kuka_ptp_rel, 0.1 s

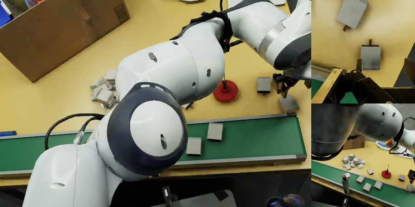R joints -7 78 -55 -65 63 115 104, 586 -475 65, 1 0 -100, 24 -97 0, 68. Camera 109 -225 871, 53 16 -84, -6 -97 -22

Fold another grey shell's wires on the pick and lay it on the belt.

GRIP(68.0)
